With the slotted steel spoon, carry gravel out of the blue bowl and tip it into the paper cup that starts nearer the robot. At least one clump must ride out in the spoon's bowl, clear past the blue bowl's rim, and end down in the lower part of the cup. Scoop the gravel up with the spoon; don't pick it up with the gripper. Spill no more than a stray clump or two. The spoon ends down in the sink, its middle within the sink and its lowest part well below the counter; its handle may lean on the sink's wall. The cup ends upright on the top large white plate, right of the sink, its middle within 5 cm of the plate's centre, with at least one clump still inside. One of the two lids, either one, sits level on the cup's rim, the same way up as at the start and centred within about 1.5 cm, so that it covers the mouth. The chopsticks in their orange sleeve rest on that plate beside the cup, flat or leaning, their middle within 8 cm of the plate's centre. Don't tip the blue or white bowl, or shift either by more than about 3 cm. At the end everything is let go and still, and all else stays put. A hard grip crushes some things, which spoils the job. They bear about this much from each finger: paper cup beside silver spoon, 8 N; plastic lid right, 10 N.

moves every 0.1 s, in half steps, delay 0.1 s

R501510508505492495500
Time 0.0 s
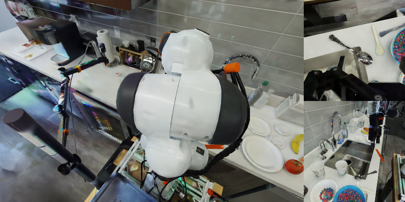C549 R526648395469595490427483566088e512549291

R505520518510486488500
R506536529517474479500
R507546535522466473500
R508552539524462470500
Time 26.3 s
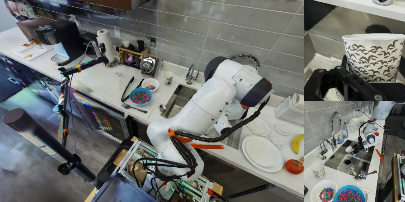C549 R614722425508547588600500491080e573581345

R500504502
R500504502
R500504502
R500504502
R500504502
R502488498506500499500
R503472495512500498500
R512446484518502497500
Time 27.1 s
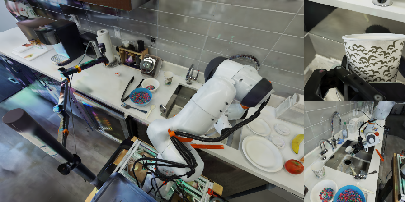C549 R614721425508546589600501491080e573581345

R516424471521504495500
R521404463523506495500
R522390456525506492500
R520384455525506492500
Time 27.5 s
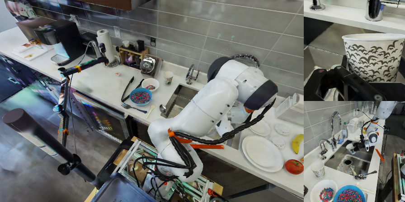C549 R617714424509537593599502489080e574579341

R518382455523506491500
R519388451523506493500
R519392451521508493500
R526404440519508493500
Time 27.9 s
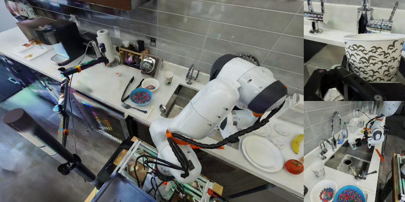C549 R621699419513523596599501486080e572572334

R531414433518508495500
R538430424516508496500
R543444417514510496500
R534460430508508497500
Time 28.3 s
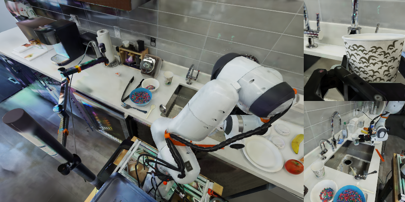C549 R626687411518513598598500482080e570568328

R536474430506508499500
R538480428504508499500
R540482430504508499500
R545484423504508497500
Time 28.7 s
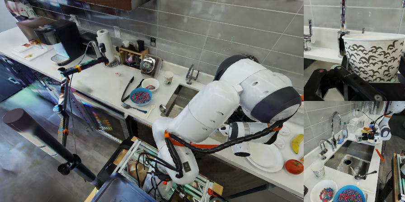C549 R632683400522508597598500478080e570567323

R549486418504508497500
R549490420504508497500
R551492418502508500500
R555496419502508500500
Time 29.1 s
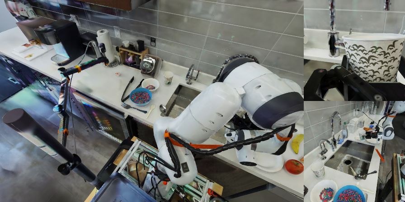C549 R639681388526506596596500474080e572567319

R556498423502508500500
R560498423504508497500
R562502422504506497500
R560506425504506497500
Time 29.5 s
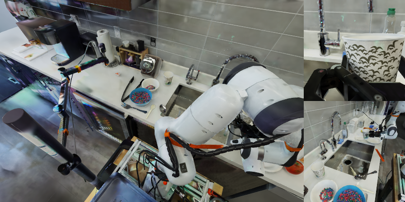C549 R646679375532504595595500468080e573567314

R564508422504506497500
R563508420504506497500
R562508424502506498500
R564506422502506500500
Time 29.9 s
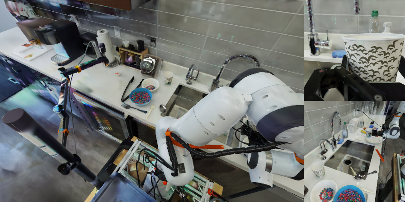C549 R653678363536502593593500464080e576569310

R563506420502506500500
R562506424502506498500
R564512422504506497500
R564520422504506497500
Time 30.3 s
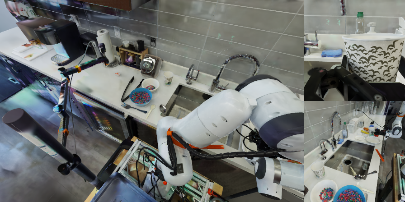C549 R661678351540501592592500460080e579571306

R552522440
R550532442504502497500
R551540446504502497500
R546552453
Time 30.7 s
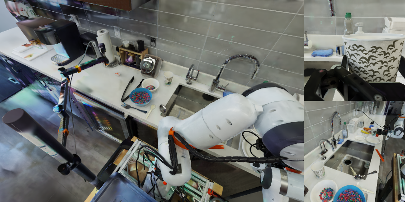C549 R667679341544498590590501456080e583576303

R542562458503500495500
R532568471
R524568484
R519562493
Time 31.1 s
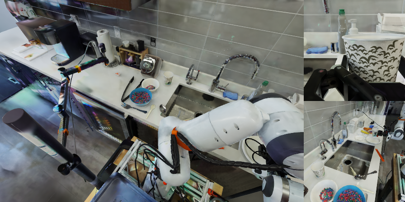C549 R671686335545496589589502455080e588583300

R518544499
R518534499497500494500
R518528499497500494500
R518526499497500492500
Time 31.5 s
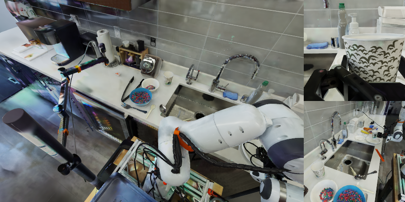C549 R671693335544496590590503456080e591588300

R516526500497500492500
R516528500497502492500
R514528500499502494500
R516528500499502494500
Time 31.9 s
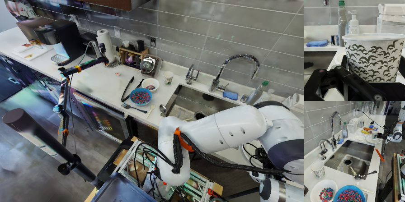C549 R671695335544497590590503456080e592590300

R516522500499502492500
R518516497499502492500
R518510497499502492500
R518508497499502492500
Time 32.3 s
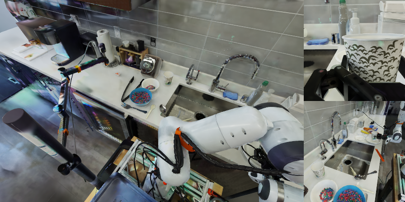C549 R671697335543497590590503457080e593592300

R518506497499502492500
R518508497499502492500
R516508498499502494500
R510508499
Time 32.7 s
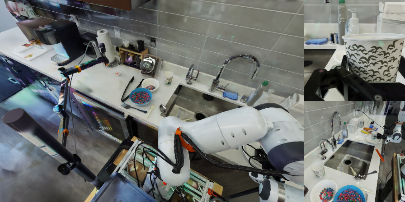C549 R672698335543496590590501457080e594593300

R504504499
hold
hold
hold
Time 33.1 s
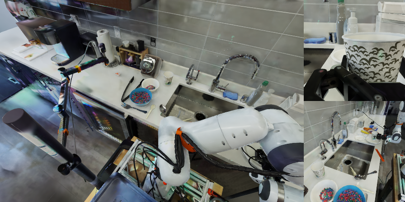C549 R673699335544496590590500456080e595594300

hold
R500498500500502502509
R500498500500502502508
R498498500500500502506
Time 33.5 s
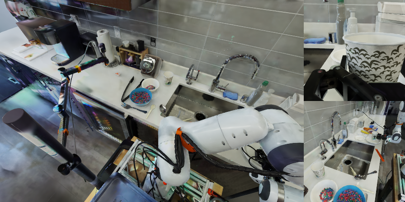C549 R673699335544496590590500456086e595594300

hold
hold
hold
hold
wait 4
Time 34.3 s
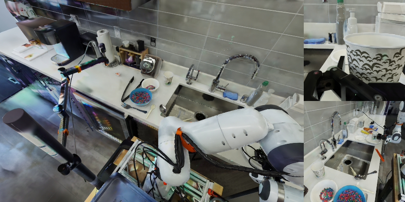C549 R673699335544496590590500456089e595594299

hold
R489496481496500501500
R480494462494500501500
R466490434490500503500
R455486412486500504500
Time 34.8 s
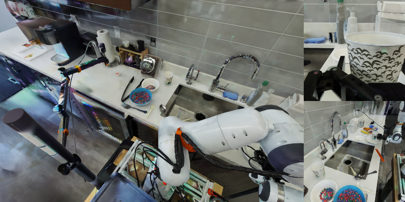C549 R672699334544496590590501456089e594594299

R432476407475498494500
R412466412465496483500
R388460450455486470500
R371458486450478463500
